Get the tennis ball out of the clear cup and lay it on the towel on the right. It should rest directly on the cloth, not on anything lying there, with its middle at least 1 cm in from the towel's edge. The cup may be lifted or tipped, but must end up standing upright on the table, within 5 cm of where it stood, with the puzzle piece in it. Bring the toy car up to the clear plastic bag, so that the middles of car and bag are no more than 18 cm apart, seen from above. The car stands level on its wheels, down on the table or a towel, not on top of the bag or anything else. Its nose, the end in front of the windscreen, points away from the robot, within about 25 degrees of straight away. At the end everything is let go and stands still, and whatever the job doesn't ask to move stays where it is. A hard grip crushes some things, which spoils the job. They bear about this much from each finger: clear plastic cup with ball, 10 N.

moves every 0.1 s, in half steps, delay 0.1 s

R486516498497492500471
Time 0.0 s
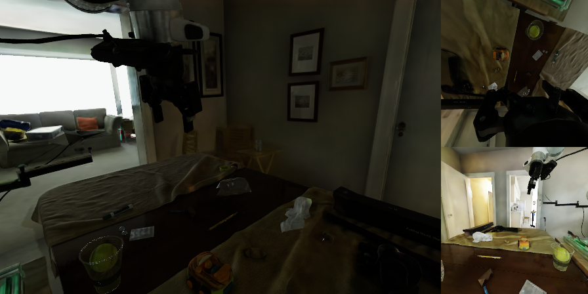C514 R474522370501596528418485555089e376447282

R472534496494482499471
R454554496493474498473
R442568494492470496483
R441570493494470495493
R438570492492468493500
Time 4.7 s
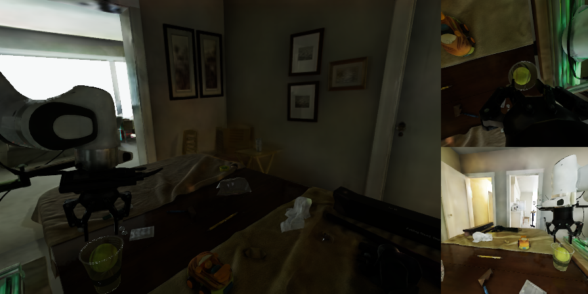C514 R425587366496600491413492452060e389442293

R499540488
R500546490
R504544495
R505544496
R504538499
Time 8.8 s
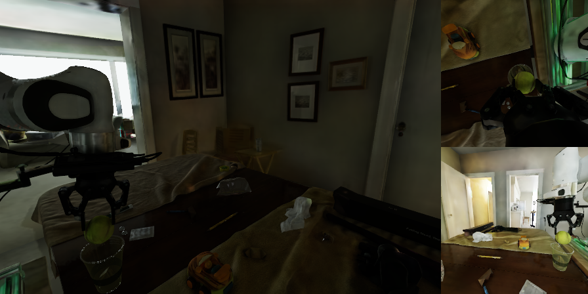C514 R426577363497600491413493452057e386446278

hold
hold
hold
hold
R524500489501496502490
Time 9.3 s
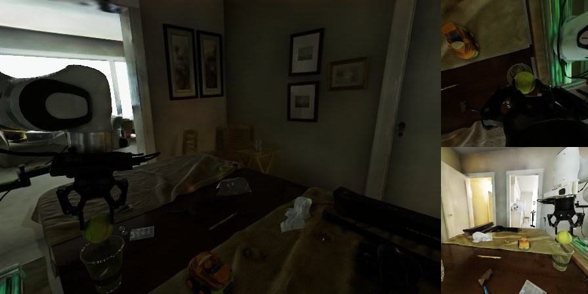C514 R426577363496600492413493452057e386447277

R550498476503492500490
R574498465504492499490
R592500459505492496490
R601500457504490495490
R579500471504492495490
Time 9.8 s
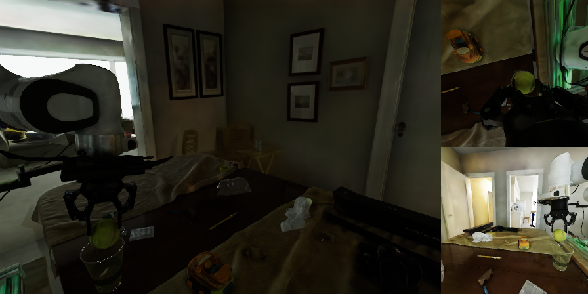C514 R434577358495600493414492449057e384447277

R577518476505492494490
R578534477505490494490
R586550471504488492490
R570546476502490493490
R564560478501492494490
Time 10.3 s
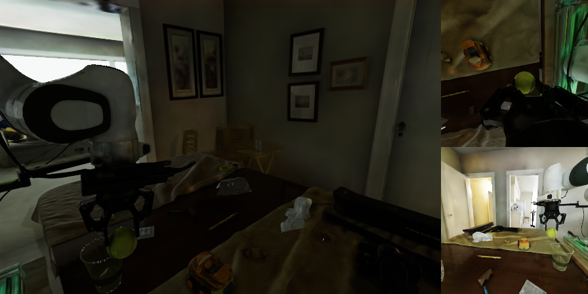C514 R447580351497600498417496445057e386445281

R561570481501490494490
R565584480501490494490
R554570481498490494490
R552576480498490494490
R551572484498490494490
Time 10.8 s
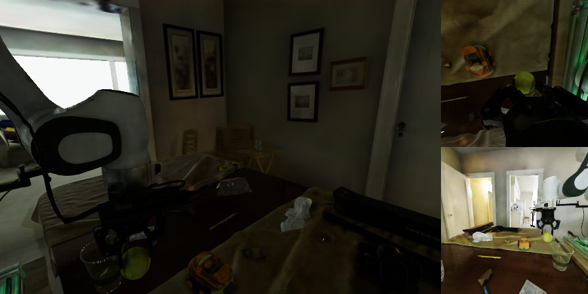C514 R453591348497600500419498441057e396442293

R549572485499490493490
R543564490498492494490
R536556495498494494490
R532550498496496495490
R528542501498496494490
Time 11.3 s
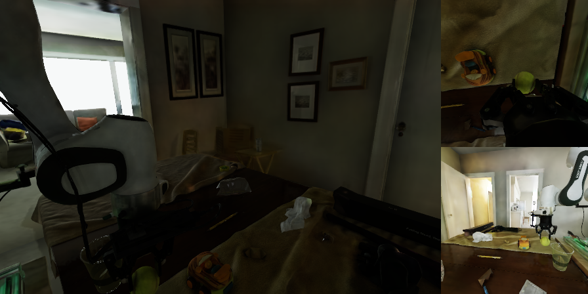C514 R457600346498600501421500439057e406442305

R526534500498496494490
R524530499498496494490
R522528498498496494490
R521526501498496494490
R520526502496496495490
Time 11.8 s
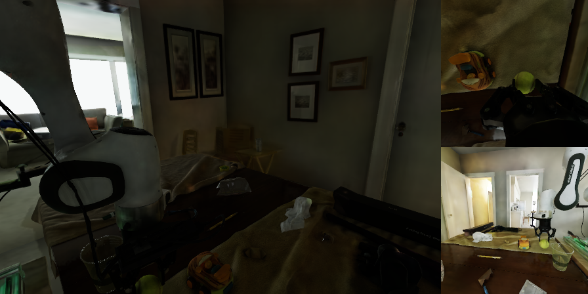C514 R459606345498600502421500438057e411443316

R518524504496496495490
R520518500496498495490
R520512497498498494490
R520508497498498494490
R519506498498498494490
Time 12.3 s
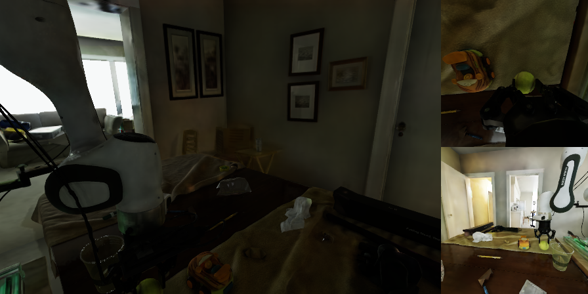C514 R459608346498600501422499438057e412444322

R520504500498500494490
R516504501
R510504500498500497531
R504502499499500498531
R501502502499500498531
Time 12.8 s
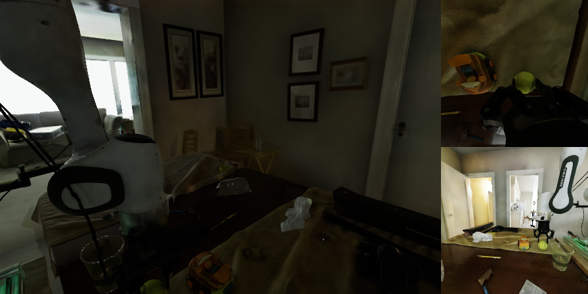C514 R461609346500600501422501438064e413445323

R498500501500500500525
R497500502500500500516
R497498502500500500507
hold
hold
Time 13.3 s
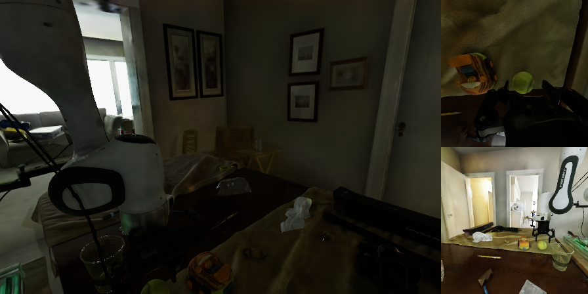C514 R461609346501600500422501437088e413445324

hold
hold
hold
hold
hold
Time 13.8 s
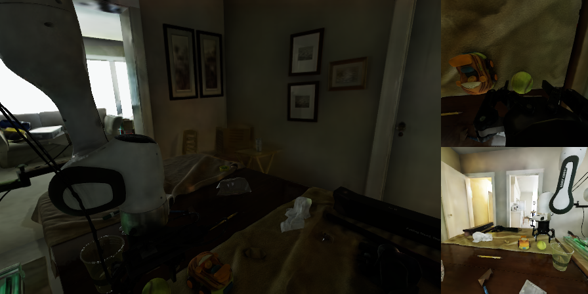C514 R461609346501600500422501438088e413445323

hold
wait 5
R497476500
R497450500500496500500
R505414506501494502500e447476341
R510384513504494502500e423480306
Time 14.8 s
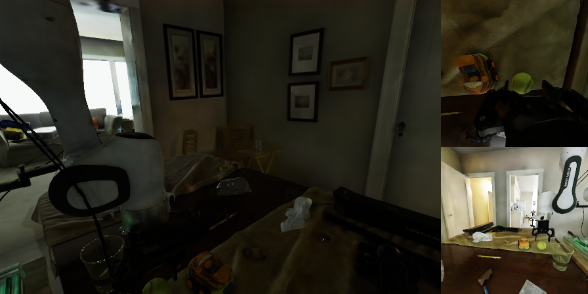C514 R462607345502600498423500436088e412444320

R537392525505494504500e442486353
R567410534506496501500
R577440534503496500500
R585474535498492501500
R588498538495490504500
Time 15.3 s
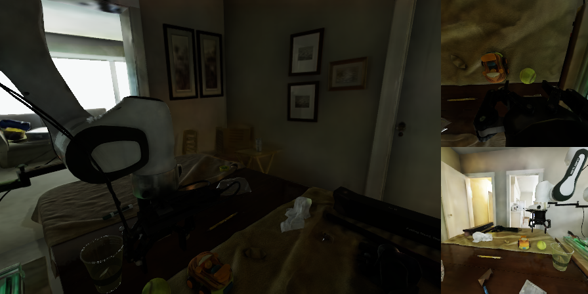C514 R470590351502600503425504434088e406442302

R589512537492490503500
R591524533491490502500
R586528529490490500500
R578530526491490502500
R568528523491492502500
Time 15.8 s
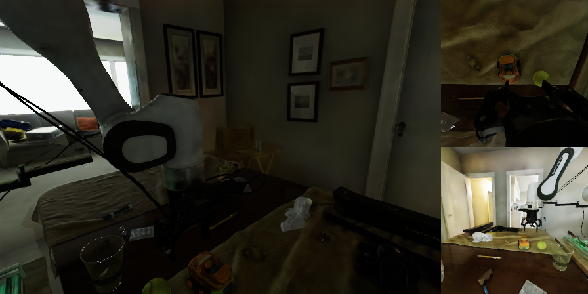C514 R482591357501600504427504431088e410443314

R554524521491492502500
R543524520494494502500
R535522516495494504500
R529520515498496504500
R528518514498496504500
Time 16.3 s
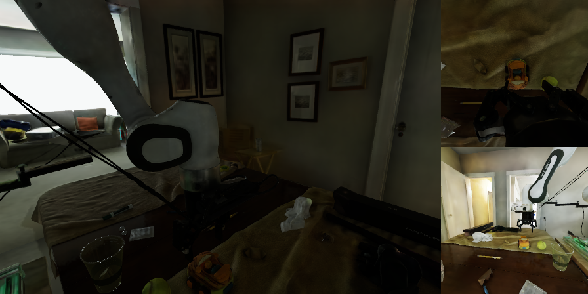C514 R489594360503600501429503429088e414446327

R525518513498496504500
R525518513499496506500
R521516514499496506500
R517514512499496506500
R513512510
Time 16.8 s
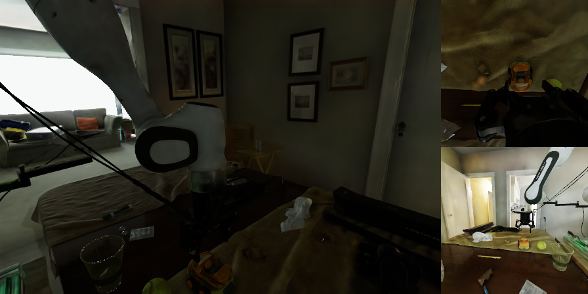C514 R493595361503600500430502429088e415448331

R507512509
R505510509
R505510509
R506508508
R506508505
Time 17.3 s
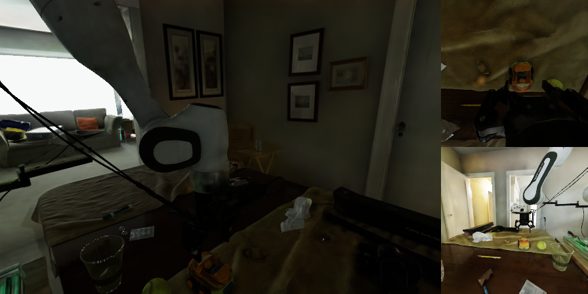C514 R493596362501600501431501428088e416448332

R504504502
hold
hold
hold
hold
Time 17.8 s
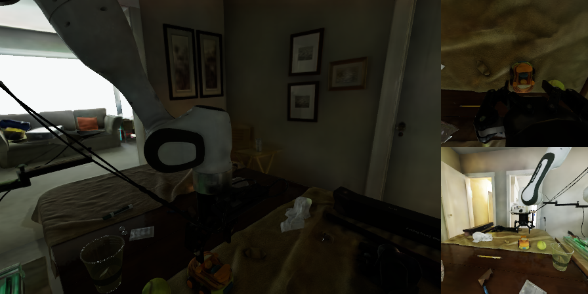C514 R494597362500600500431500428088e417449334

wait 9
R496500498
R496502498
R498502497
hold
hold
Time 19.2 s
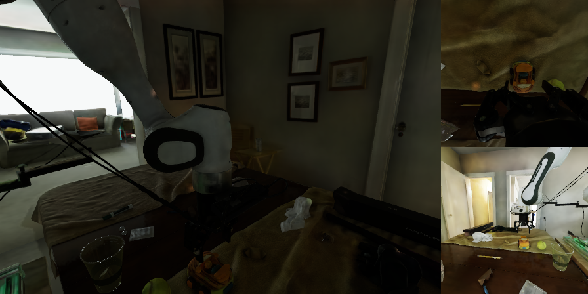C514 R494597362500600500431500428088e417449334

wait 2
R500520497500496500500
R499542493500490500500
R499560493499488498500
R507576492498490497500
R511574494496494495500
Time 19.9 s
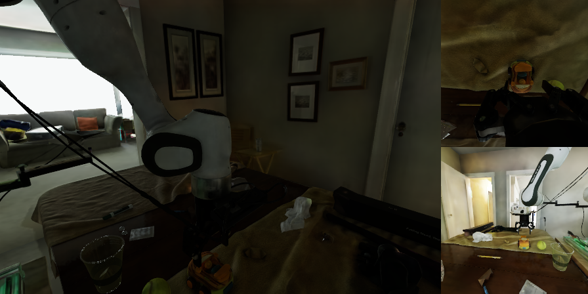C514 R492600362498600502433501426088e418450335

R513570497496496495500
R516558501496496495500
R518550504496496495500
R519536505496496495500
R519526505498496494500
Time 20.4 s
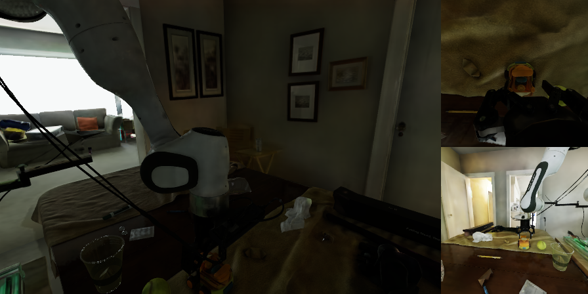C514 R491609360498600501434500425088e423454340

R519520505
R519516505
R518516507
R516516505
R514514505498498497460
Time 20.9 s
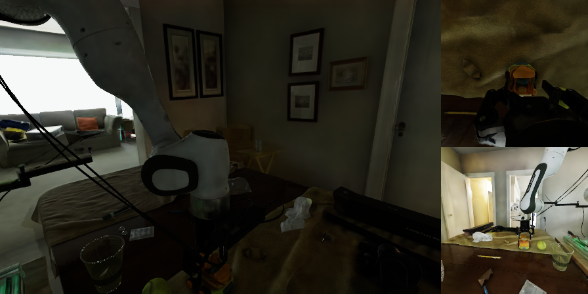C514 R492610361500600501435501424088e424455341

R510512503499500498460
R506508501499500498460
R503502500500500500460
R502498499500500500460
R500498500500500500460
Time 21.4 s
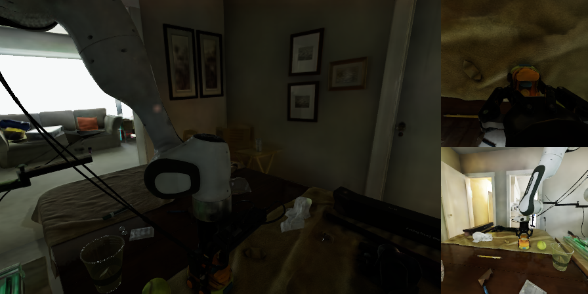C514 R494612361501600500435501424066e425457343

R500498500500500500460
R499498498500500500460
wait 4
R499474498
R499450498
R497430500
R490416503
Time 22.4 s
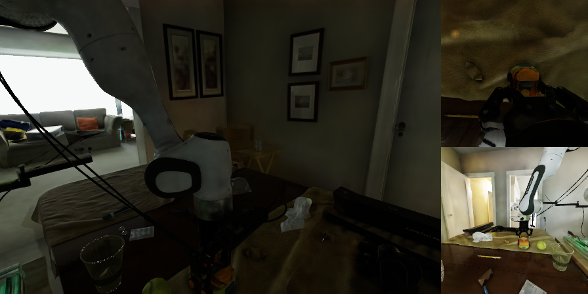C514 R496609361503600500436501423066e424456342

R481432505
R474452502502502506490
R470474498501502507490
R472486494499502506490
R475492494499502506490
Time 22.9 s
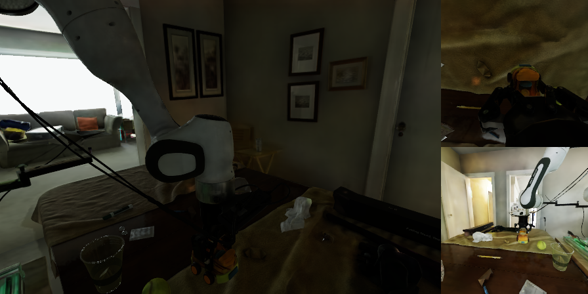C514 R497602362503600501436503423066e420452337

R476492496
R482490499
R487490500
R493492501
R497496500
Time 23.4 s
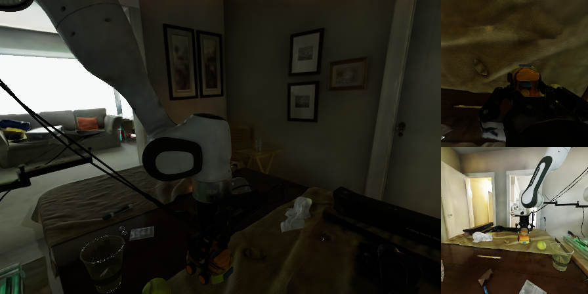C514 R494601361501600501435501424066e419451336

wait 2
R503504500
R503504500
R503504500
R503504500
R503502500
R503504500
R503504500
R503502500
R503502500
R503502500
R504502502
R504502502
R504500502
R504500502
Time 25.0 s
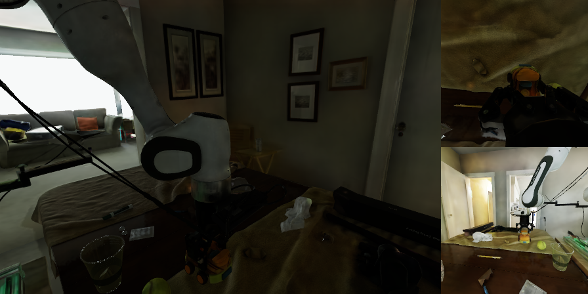C514 R493601361500600501435501424066e419450335

R504500502
hold
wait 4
R502496519500510500490
R503494540500520500490
R504490568500532500490
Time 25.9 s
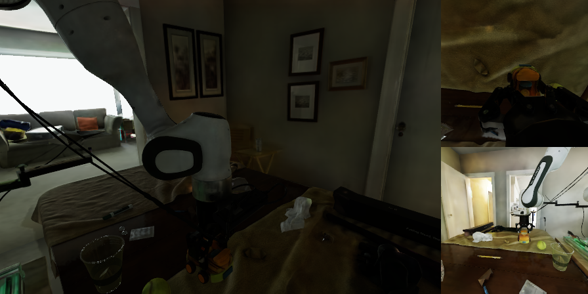C514 R494600362501600501433501426066e419451337

R503490589498540501490
R502492577498534501490
R503494579498536501490
R506494579500538503490
R506494576500538503490
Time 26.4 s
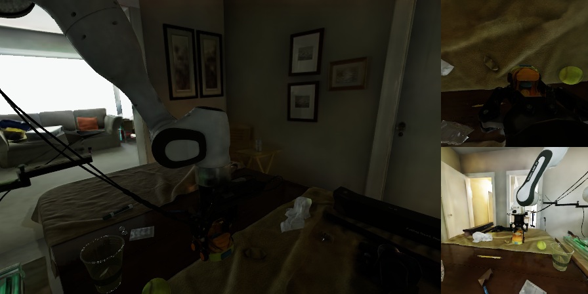C514 R495598376502600501420502439066e417452341

R508492585500540503490
R507494591500544503490
R507496581500538503490
R507496584500540503490
R509498587500544503490
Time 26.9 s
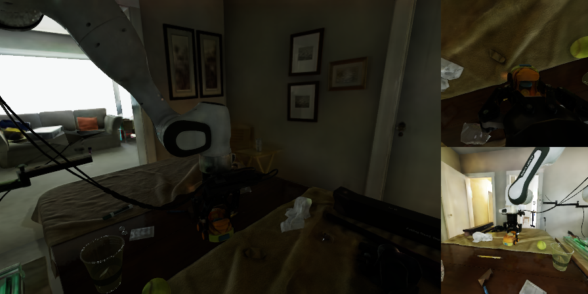C514 R496596392502600500408502461066e416456349

R508498569500538503490
R509498577500542503490
R508500582500546503490
R509500564501538502490
R510500571500540500490
